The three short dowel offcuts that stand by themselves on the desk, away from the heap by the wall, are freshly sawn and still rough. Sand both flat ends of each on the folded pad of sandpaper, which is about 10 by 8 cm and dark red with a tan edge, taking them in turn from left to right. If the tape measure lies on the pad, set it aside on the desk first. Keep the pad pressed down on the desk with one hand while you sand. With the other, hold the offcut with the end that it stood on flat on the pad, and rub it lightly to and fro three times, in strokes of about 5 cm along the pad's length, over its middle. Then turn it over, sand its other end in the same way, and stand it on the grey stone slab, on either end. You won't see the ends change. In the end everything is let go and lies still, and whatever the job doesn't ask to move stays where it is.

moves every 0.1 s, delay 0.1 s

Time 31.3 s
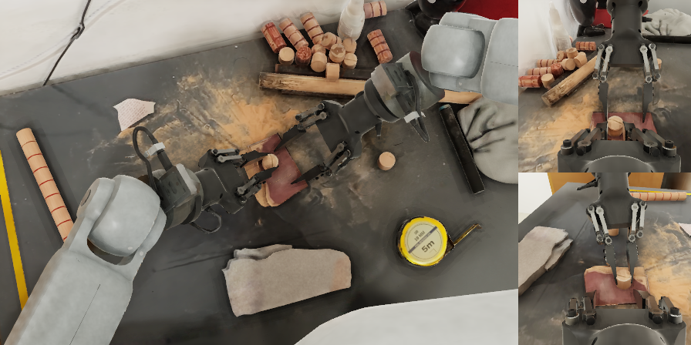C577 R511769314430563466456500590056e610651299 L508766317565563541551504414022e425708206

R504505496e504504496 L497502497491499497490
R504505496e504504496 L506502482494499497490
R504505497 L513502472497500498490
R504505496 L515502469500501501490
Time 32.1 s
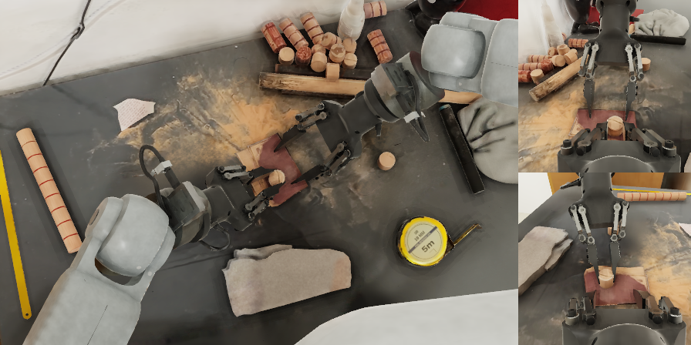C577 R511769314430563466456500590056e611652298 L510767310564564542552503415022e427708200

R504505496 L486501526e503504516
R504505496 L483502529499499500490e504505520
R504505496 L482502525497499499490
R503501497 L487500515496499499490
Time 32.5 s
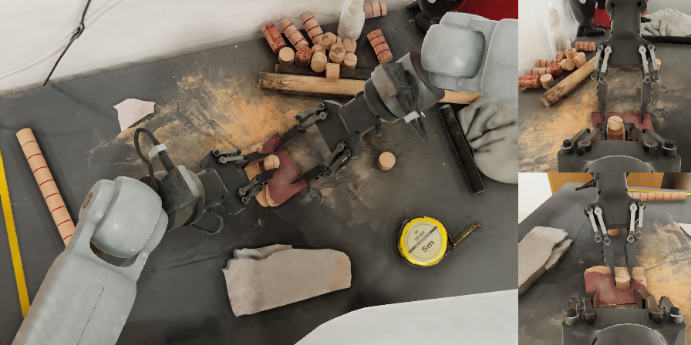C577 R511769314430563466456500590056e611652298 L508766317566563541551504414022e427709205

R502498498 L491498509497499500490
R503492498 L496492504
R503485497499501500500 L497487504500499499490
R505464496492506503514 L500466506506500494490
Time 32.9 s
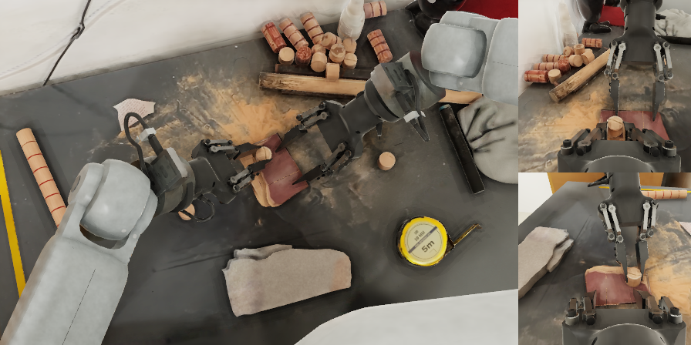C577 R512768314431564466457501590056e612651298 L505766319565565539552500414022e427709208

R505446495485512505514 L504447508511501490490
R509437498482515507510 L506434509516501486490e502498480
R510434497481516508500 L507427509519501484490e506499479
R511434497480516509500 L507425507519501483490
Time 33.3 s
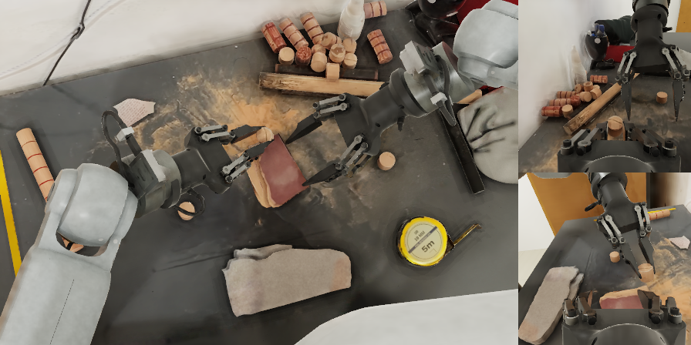C577 R515749311423553465471520594069e622645292 L506747322574547548552506415022e426708203

R511432497480516511500 L507423506519501482490
R511433498481516511500 L506424504520502482490
R512433498481516511500 L506426502520502483490
R511430498481515513500 L506426499519502484490
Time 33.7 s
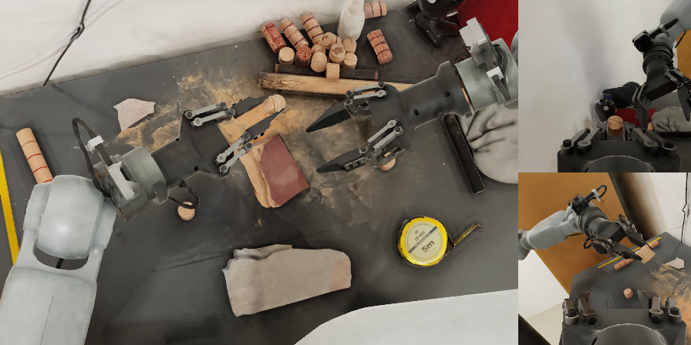C577 R519723309410532471488546588069e635639279 L509718324583513555553517417022e430708197

R511429499480514514500 L507425497519502483490
R511429499480513514500 L506426494520503483490
R510428500481513514500 L506427492520503483490
R509426500481512515500 L505426490520503483490
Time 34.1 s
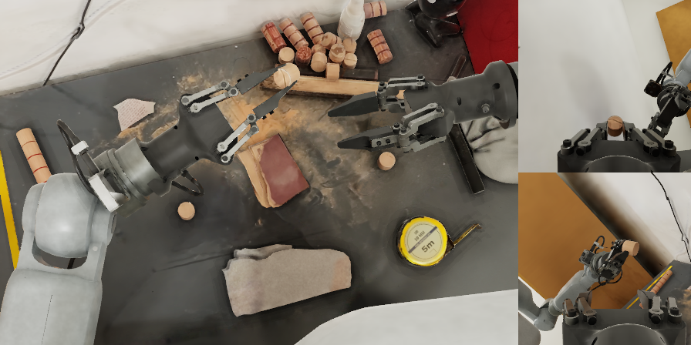C577 R523697309402508483494570571069e644635264 L512690323583479551555526421022e435710197

R509425501481511515500 L505425487520504483490
R507424502481510515500 L505426484520504484490e505505520
R506423503480509515500 L506426482520505484490e504505524
R501424503481507515500 L506432479519505485490
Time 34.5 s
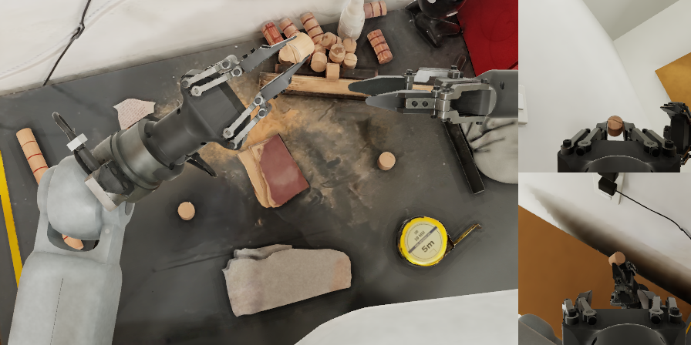C577 R526668309401486499487587547069e650631249 L513662318577448537559533426022e440713203

R497426503483507514500 L505437479518504485490
R491449501490504509500 L504456484512503490490
R487471499497501505500 L503472489507502494490e497500513
R491488501 L501485493504501497490e491499508
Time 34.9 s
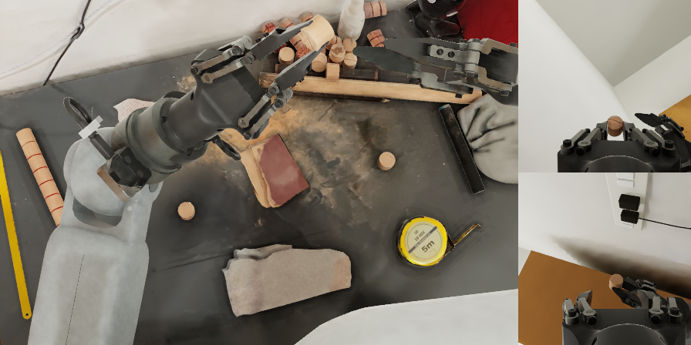C577 R524645311404473511477593529069e652630238 L515642312568430523561537430022e445714210

R495493499 L501492495
R499496500 L499495497
R499496500 L499495497
R499496500 L499495497
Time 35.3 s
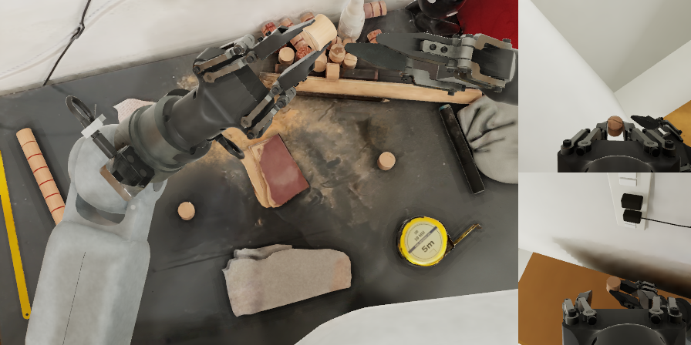C577 R523644311405472511476593528069e652630239 L515640311567429521562537431022e443714211

R499496500 L500496497
R499498500 L500496497
L500498498
hold
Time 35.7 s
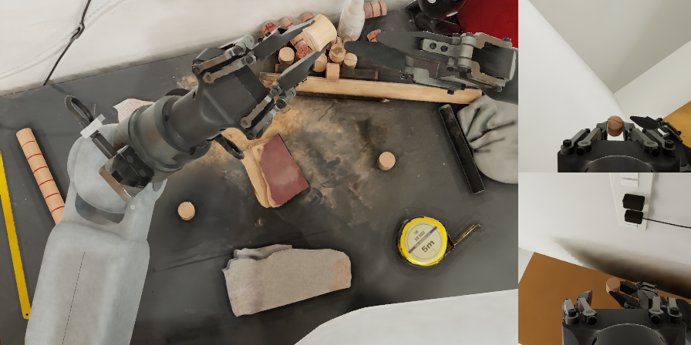C577 R522643311405472511476593529069e652630239 L515639311567428520562538431022e443714211

hold
hold
R492497501500500500479
R484494503500500500479
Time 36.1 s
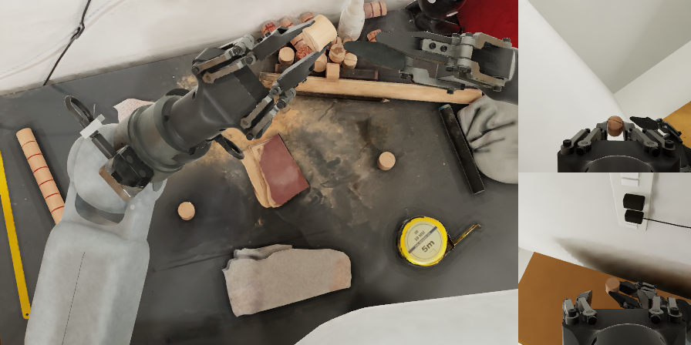C577 R522643311405472511476593529067e652630240 L515639311567428520562538431022e442714211

R479492502501500500484
R480493502501500500495
R485495501
R489496500
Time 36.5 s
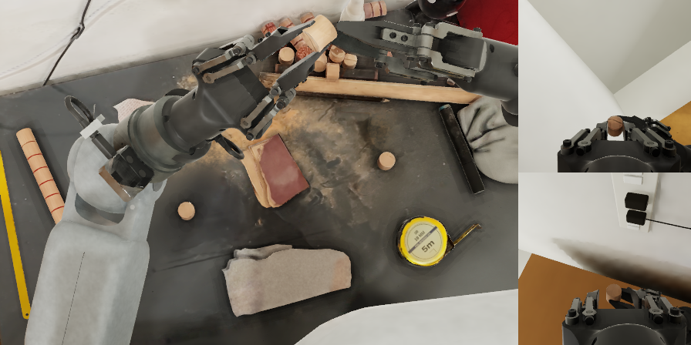C577 R515641313405472512476592530049e651631244 L515639311567428520562538431022e442714211

R493498500500499500462
R496499500500499500462
R499500501500500500472
R501500501500500500489
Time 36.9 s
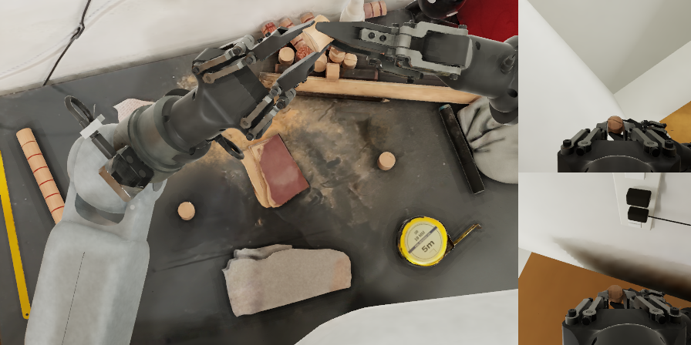C577 R512640313405471511476592529022e650631247 L515639311567428520562538431022e442714211

R501500501500500500489
R501500501500500500489
L500500500500500500522
L500500500500500500522
L497502500500500500518
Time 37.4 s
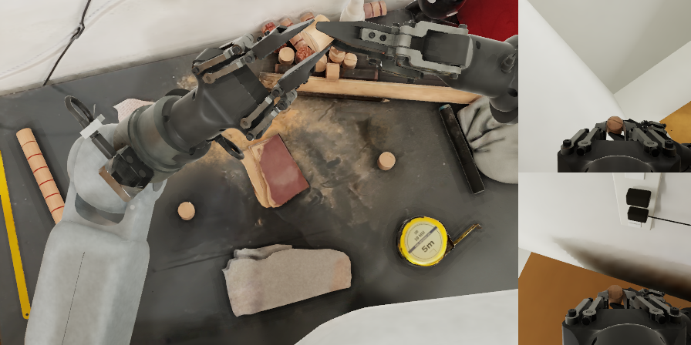C577 R513640313405471511476592529022e650631247 L515639311567428520562538431032e442714211

L495505499500500500505e491498499
L489513498e487497494
L483520497
R500507501502500499490 L485530499496499504513
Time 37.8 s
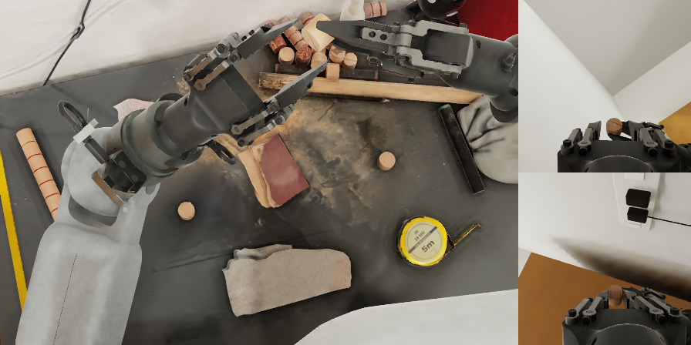C577 R513640313405471511476592529022e650631247 L512641309567428519561539431043e439713209

R500514501504499497490 L488536501493498507513
R500537503509496493490 L492550501488497512509e497494466
R501555505515494491490 L494563501484496516500e500492459
R500569508518493488490 L494564501483495516500
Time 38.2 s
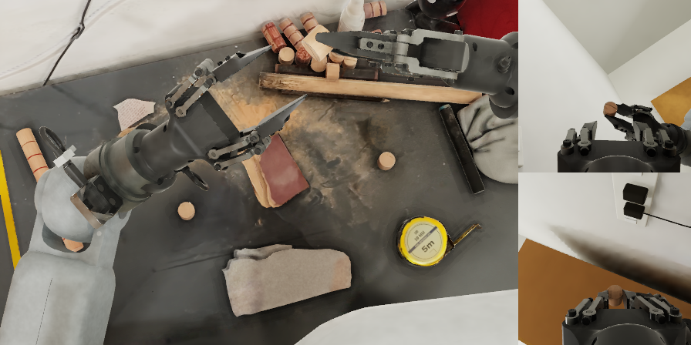C577 R513648313403476504480590540022e649631252 L509659309575440529558538428055e434710200

R498572507519492487490 L495562500483495517500
R497571506520492487490 L496560500483495516500
R495570505520492487490 L496559499483495516500e496489474
R494569503519491487490 L497560499483496516500e497491479
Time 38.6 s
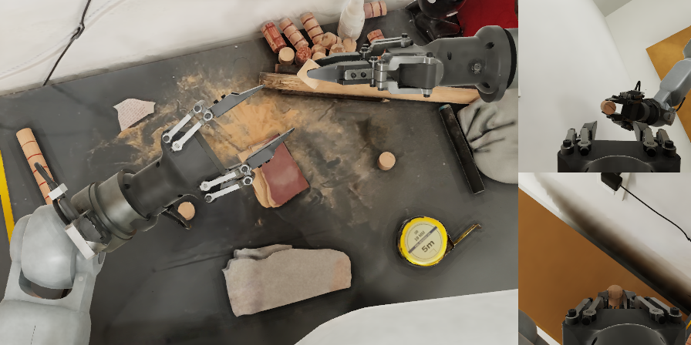C577 R513676316401494490489577563022e643634266 L508684309583468545555532423055e431706187

R494568503519490488490 L496558500483496516500
R493567502519490488490 L496559500482496516500
R492567501520491487490 L496558499482496515500
R491566501520491487490 L497559498482497515500
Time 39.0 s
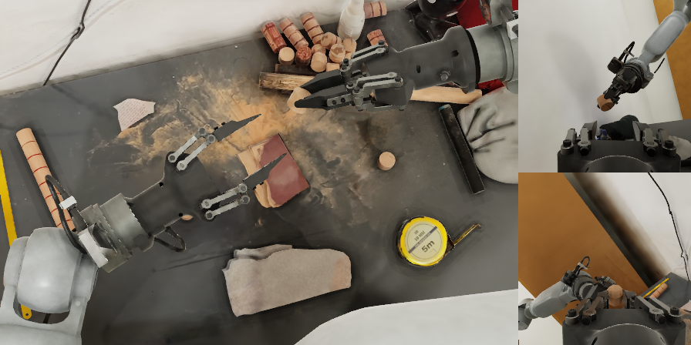C577 R511702317404516479491556582022e636637279 L506709309584501554553524418055e429703182

R491565500519490487490 L499559498482498516500
R490565500520490488490 L498559499482498516500
R490565499520490488490 L498559499483498515500
R489567497519489488490 L497563499483498515500
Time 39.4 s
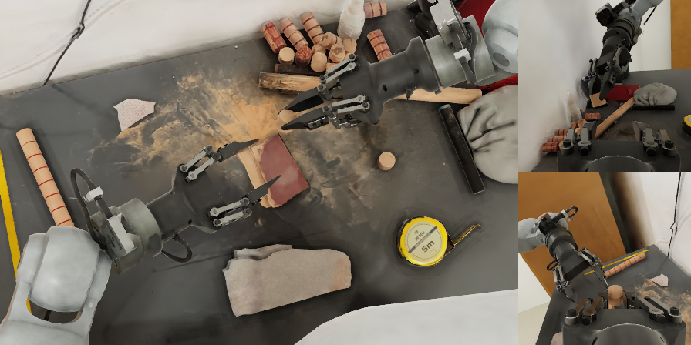C577 R509728319412539475487530594022e627640288 L506733308578533552551513415055e427703184

R488566497519489488490 L497564499482498515500
R488562496517490489490 L498557499485498512500
R489558495515491491490 L500550499488499510500
R492546495510494494490 L500540499491500506500
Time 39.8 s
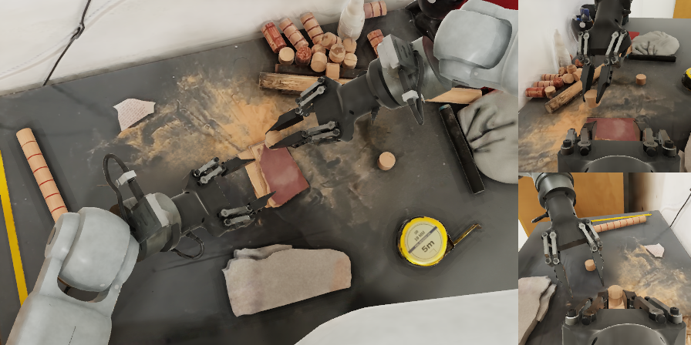C577 R505754320423559478477507597022e618645296 L504757308568558544552504414055e427706191

R495536494505496497490 L500530500495500503500
R498522496502498498490 L499520500498499502500e508504502
R500515497 L500512499e508503499
R500509497 L499508499
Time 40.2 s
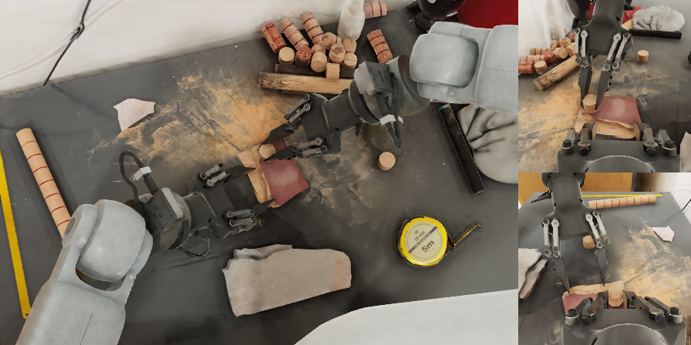C577 R503766319426564479472501596022e612649299 L505767308566564540551501414055e429708195

R502509497 L496511498
R502507497 L497508498
R501504498 L497506498
R501503498 L497506498
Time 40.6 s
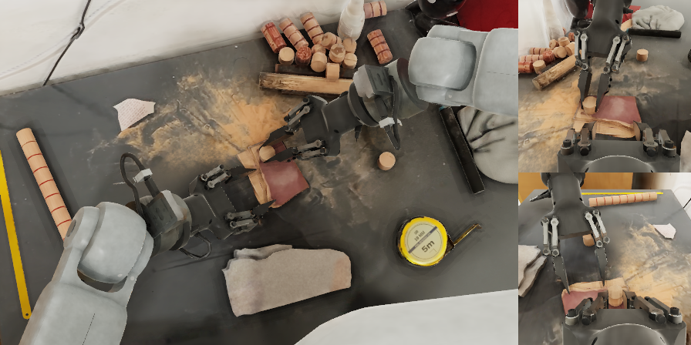C577 R504767318426564479472500596022e611650299 L505768307566563540551501414055e430708195

R501503498 L497506498
R501503498 L497506498
R501503498 L498505499
R501503498 L498505499
R501503498 L498505499
R501502498 L497505499
R501502498 L497505499
R501502498 L498505499
R501502498 L498505499
R501502498 L497505499
R501502499 L497505499
R501502499 L498505499
R501502498 L498505499
R501502498 L497505499
R503501494498500499490 L497505499
R505501489495500497490 L497504499
R510501478495500497490 L498504499
R516501468496499498490 L498504499
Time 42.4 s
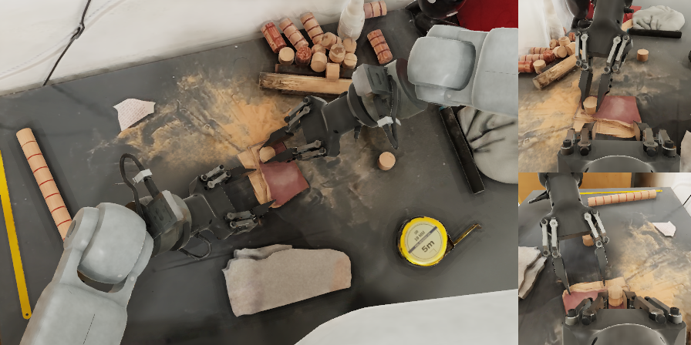C577 R504767317427565478474503596022e612650298 L505768307566563540552501414055e430708194

R516502468500499500490 L498504499
R514502478504499502490 L498504499
R507501491506499503490 L498504499
R500500503507500504490 L497504499
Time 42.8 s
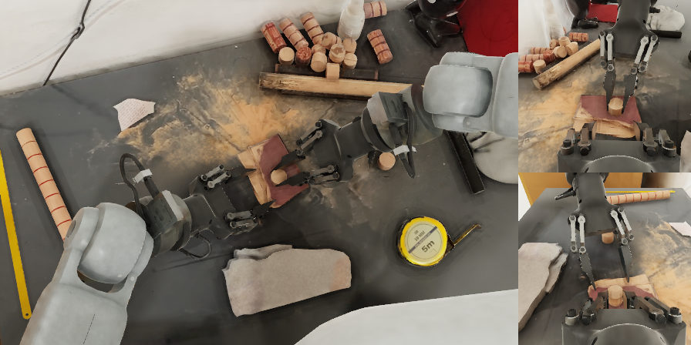C577 R508767309426564479472499596022e617649295 L505768307566563540552501414055e430708194

R493499517504500502490 L497504499
R487500528502501501490 L498504499
R486500532500502499490 L498504499
R490502527498501498490 L498504498
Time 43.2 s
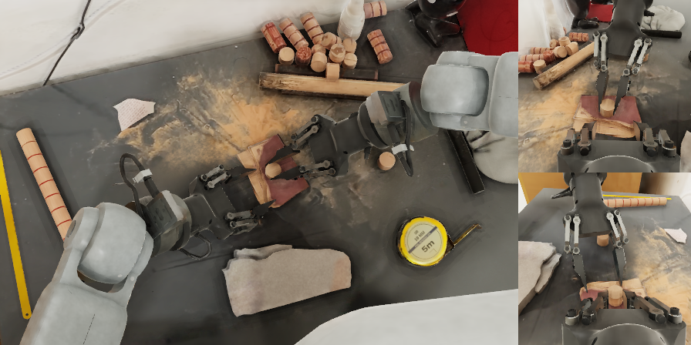C577 R505767313425563480471495596022e615650296 L505768307566563540552501414055e430708194

R499502512495501496490 L498504499
R504503503493502495490 L498504499
R512502489495501496490 L498504499
R518502477497500497490 L498504499
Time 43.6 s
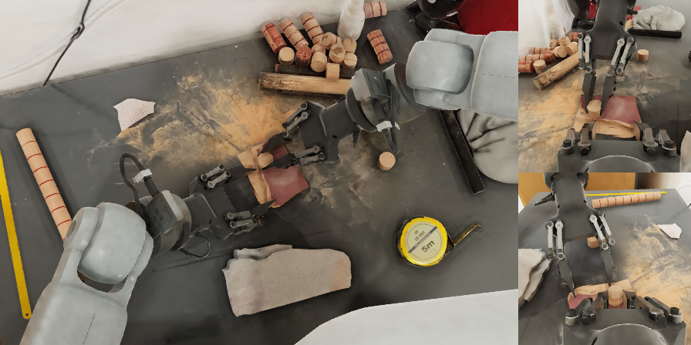C577 R503767316427564477472504596022e612650298 L505768307566563540552501414055e430708194

R519502474501500500490 L498504499
R516502477504500502490 L498504499
R508501491506500503490 L498504499e506502499
R500500502507500503490 L497504499e506502499
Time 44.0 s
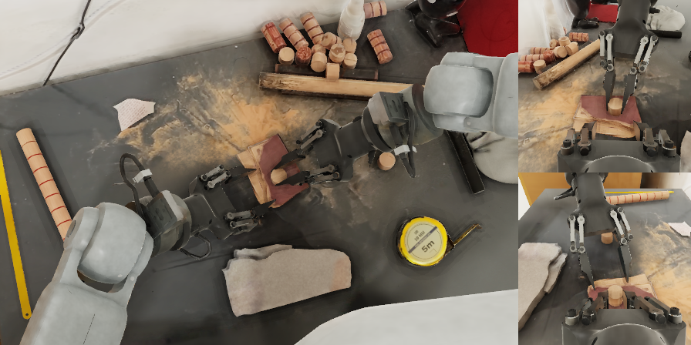C577 R508767309426564479473499596022e617649295 L505768307566563540552501414055e430708194

R492500516504500502490 L498504498
R487499528 L498504498
R486500532500501499490 L498504498
R490502528498501498490 L498504498
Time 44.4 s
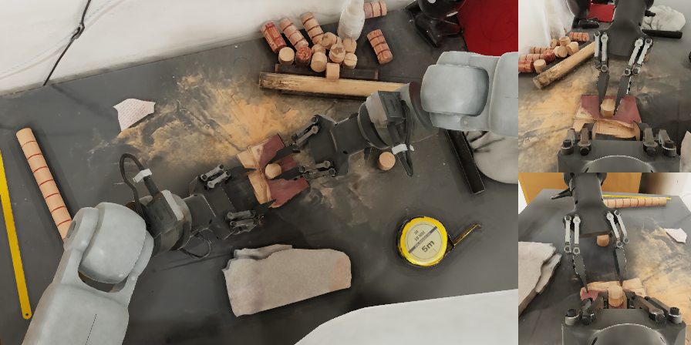C577 R505767313425563480471496596022e615650296 L505768308566563541552501414055e432708194

R498502512495501496490 L498504498
R505503501493501494490 L498504498
R512502487495501496490 L498504498
R518502476497500498490 L498504498
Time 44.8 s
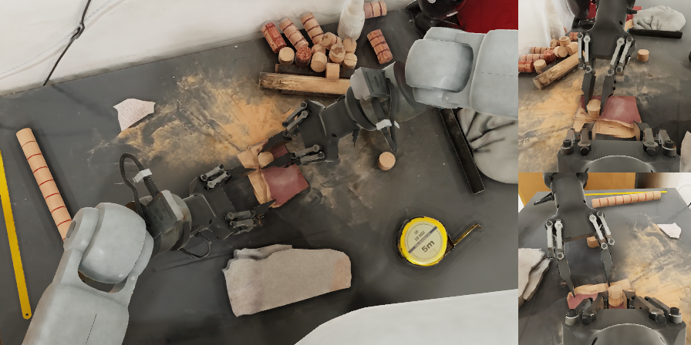C577 R503767316427564476472504596022e612650299 L505768308566563541552501414055e432708194

R519502473501500500490 L498504498
R516502477504500501490 L498504498
R508501490506500503490 L498504498
R500500503507500504490 L498504498
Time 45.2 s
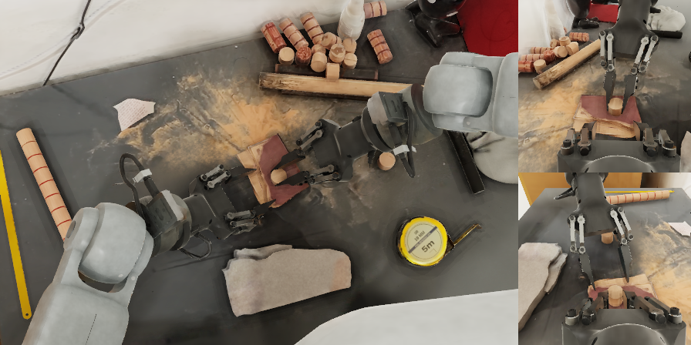C577 R508767309426564479472499596022e617649295 L505768308566563541552501414055e432708194

R492500517504500502490 L498504498
R487499528 L498504498
R486501532500501499490 L498504498
R490502527498501498490 L498504498
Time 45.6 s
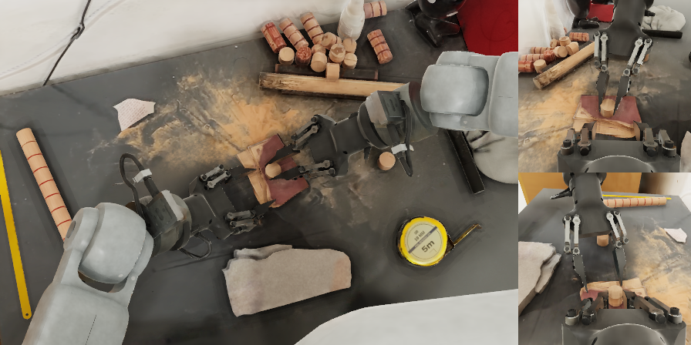C577 R505767313425563480471496596022e615650296 L505768308566563541552501414055e432708194

R495500517497501498490 L499501499
R499497512498501497490 L500497500
R501497509 L500497500
R501497508 L500498500e504502500
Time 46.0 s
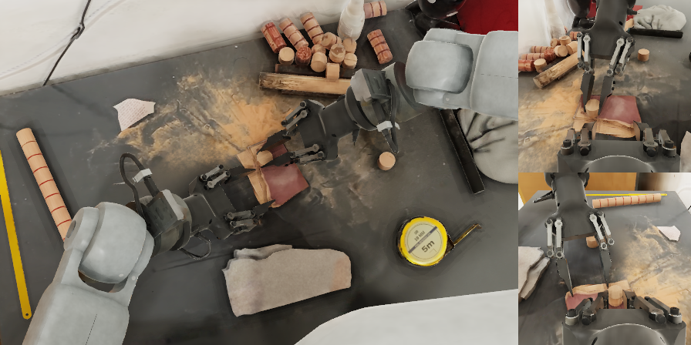C577 R503767317427564478471501596022e611651299 L504768307565564540552500415055e432708194

R500498505 L500498501e504502500
R500498504
R500498504
R500497504
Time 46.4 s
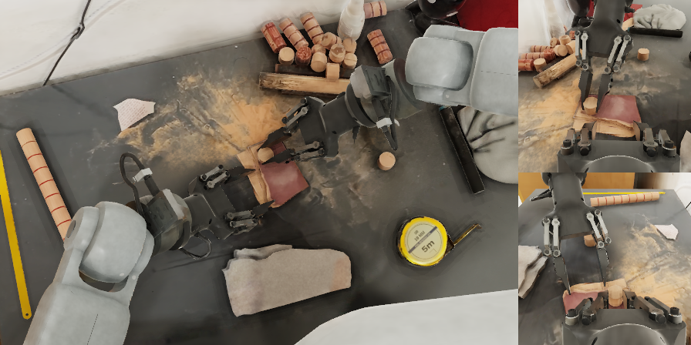C577 R503767318427565478472501596022e611650299 L504768307565564540552500415055e432708194

R500498504 L501498501
R500498503
hold
hold
hold
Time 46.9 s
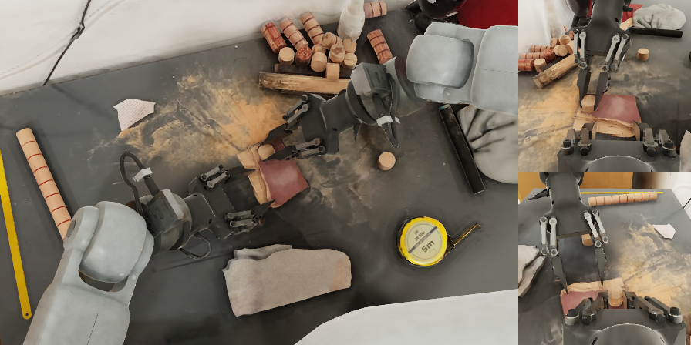C577 R503767319427565479472500596022e611650299 L504768307565564540552501415055e432708194

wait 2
R500495499 L500496500
R500490498 L500494500
R502483484500503501490 L494486498498498500500
R504479469500504501490 L487480496497495501500
R504483448499505500490 L472478493496491502493
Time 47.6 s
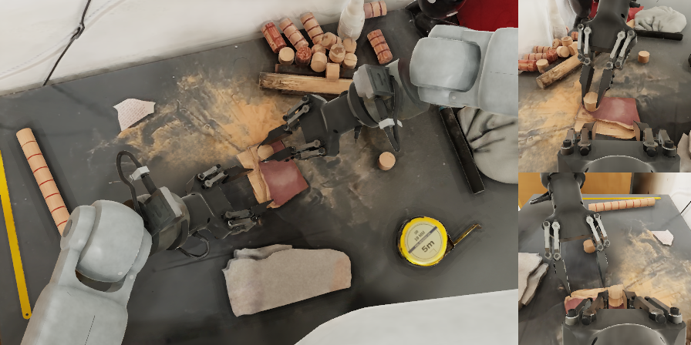C577 R503762316426564481474500597022e615647297 L503765307564566540554499416055e432708192

R502489438499507500490 L461481488495488502493
R495492429499506501490 L453486483498488502494e500485462
R492495428499506500490 L453488480500489501500e503482457
R487497434498505500490 L456492478502492500500
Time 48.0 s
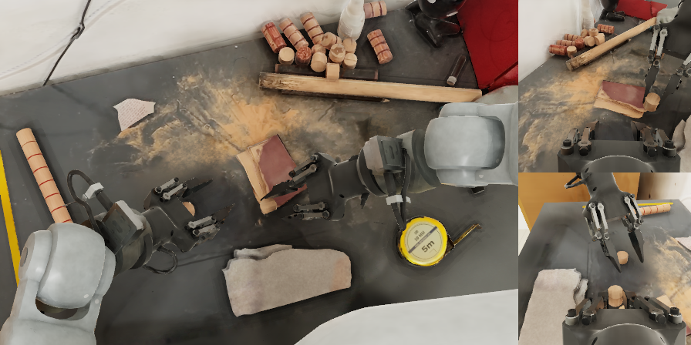C577 R503758294425565489484499599022e625645289 L487759301555569546567496425049e431703181

R485498438498504501490 L459492479505495499500
R488504454 L466499482505497499500
R490508463498501500490 L474503486504497499500
R495510482 L487506493
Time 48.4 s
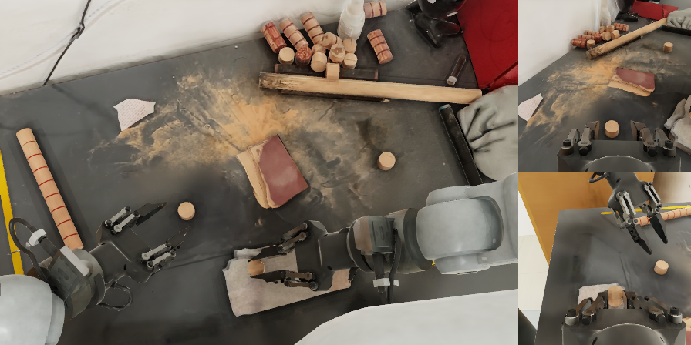C577 R499758274424564492489499599022e627649286 L473756294553565554571500430048e431695167

R496508488 L495508497
R499506496 L501504500
R500503498 L501502501
hold
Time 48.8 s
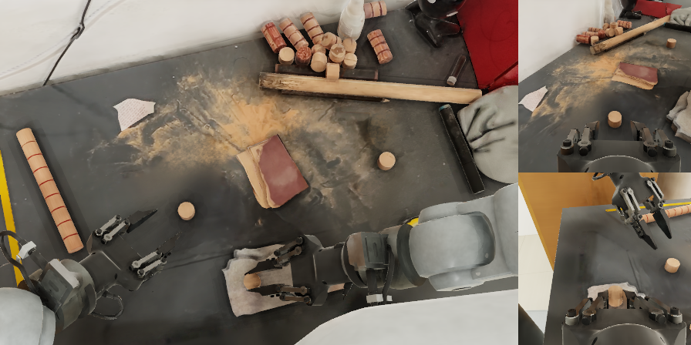C577 R497761271424565492490500599022e626652286 L470758292552565555572500431048e432694165

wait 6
R500503500 L506507505
R500505500 L512515510
R501506499 L514519512
R500505499 L513519512
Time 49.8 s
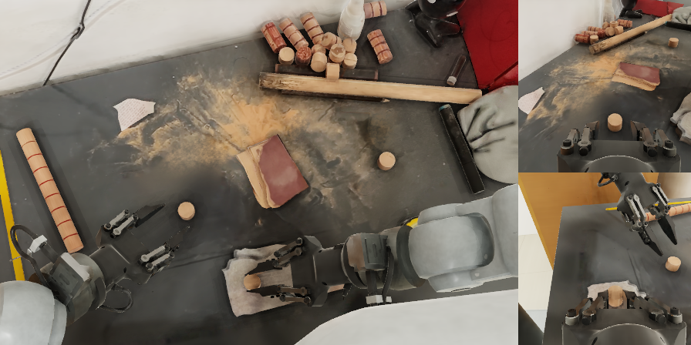C577 R497762271424564492489500599022e625653286 L473762295552564556572501431048e433696168

R500504499 L509514509
R500502500 L507510506
R500501500500500500519 L503506503500500500462
R500501500500500500519 L502503501500501500462
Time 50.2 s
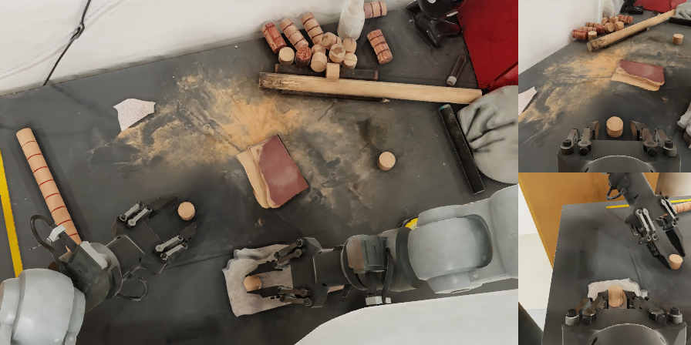C577 R497763270424565492489500599023e625654287 L476767299553564555572500431043e435700172

R500501500500500500515 L500501500500500500472
L500500500500500500487
L499501500500500500487
L499501500500500500487
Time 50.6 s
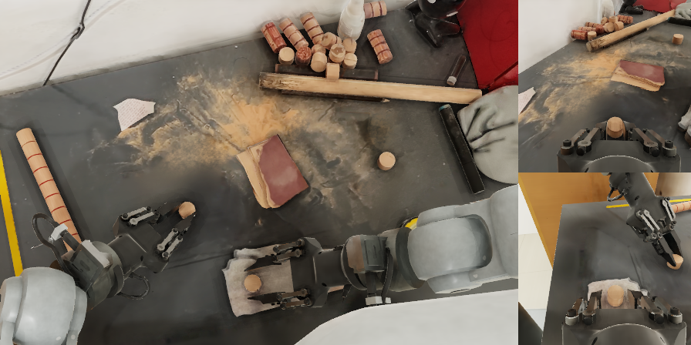C577 R498764270424565492489500599039e625654287 L477767299553564555572500431023e435700172

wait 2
R501497500 L500498499
R503494500 L500496500
R509486506500498500517 L504489503500501500490
R514481511500496500517 L508483506500502500490
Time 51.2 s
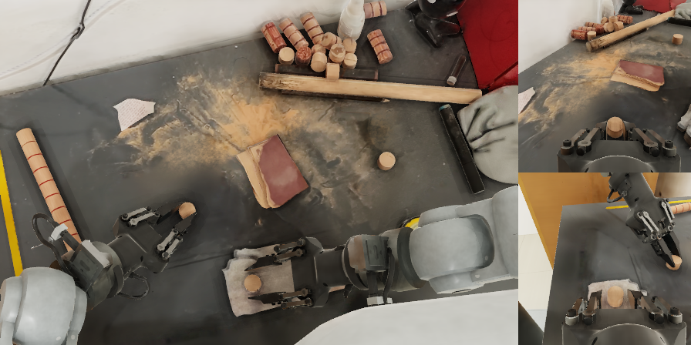C577 R498762270424564491489501599042e625652286 L477767299553564555572500431024e435700173

R518486535502492500512 L520484516501506500490
R521495551502487500500 L531489523501509500490
R524505573503486499500 L542494530501511500490
R522509579502486499500 L548498532500512500490
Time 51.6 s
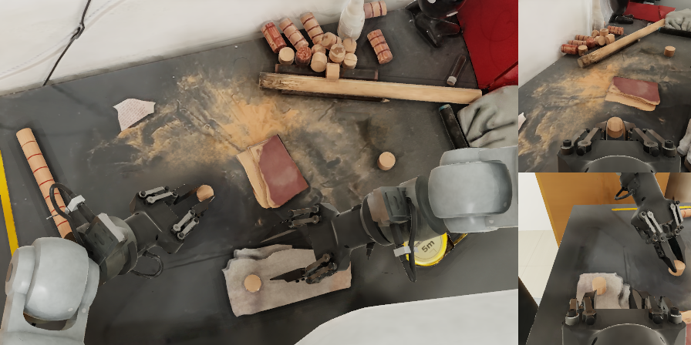C577 R505758281426564479474501596055e627645287 L486762306558564550566500425024e433704182

R518513575502489499500 L547500530500511499490
R515515569502491500500 L541502525500510500490
R510518547501493500500 L526510515500507501490
R507522533500496499500 L517513510500504500490
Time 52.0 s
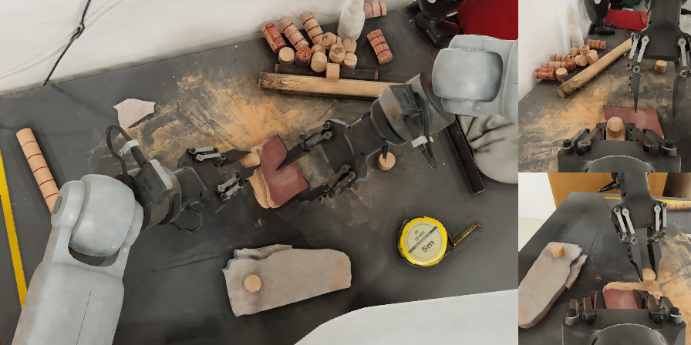C577 R512763308430564468459500591055e617645296 L502762317564564542554500416024e435711200

R502517512 L507513503
R500512505 L503508502
R500508498 L500506500
R501508498 L500507500
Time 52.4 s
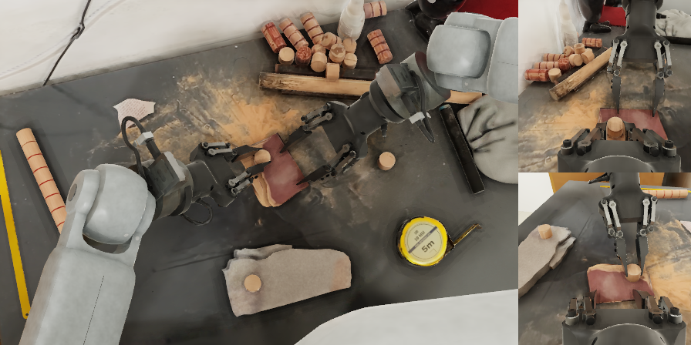C577 R514769314431564466456500590055e611650299 L505766318565564540552500415024e436712204

R501506498 L499506499
R501505498 L499505499e496499501
R501505498 L499505499
R501505498 L499505498
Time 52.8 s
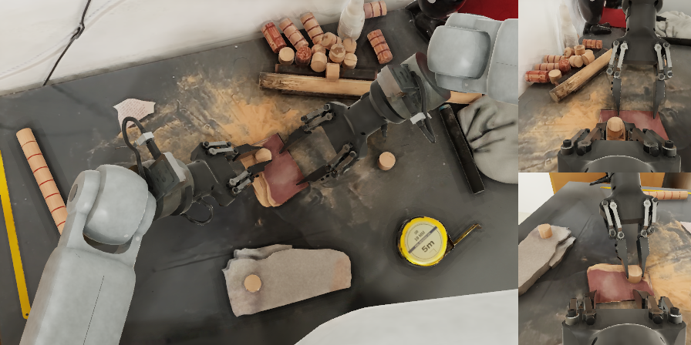C577 R513769314430563466456500590056e611650299 L505766319566563540552500415024e436712204

R501505498 L498505498
R501505498 L498504498
R501505498 L499504498
R501505498 L499504498
R501505498 L499504498
R501505498 L499504498
R501505498 L499504498
R501505498 L499504498
R501505498 L499504498
R501505498 L499504498
R501505498 L502502493497501499490
R501505498 L506500488494501498490
R501505498 L511500478494501498490
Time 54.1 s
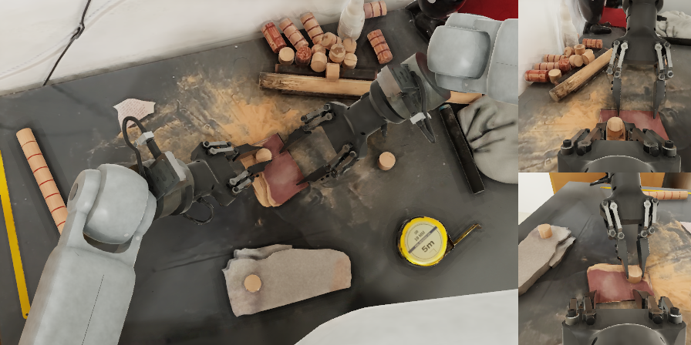C577 R513769314430563466456500590056e611650299 L505766319566564540552499415024e436711203

R501505498 L517501468496501498490
R502505498 L517502469500501500490
R502505498 L515502474504501502490
R502505498 L507501488506501503490
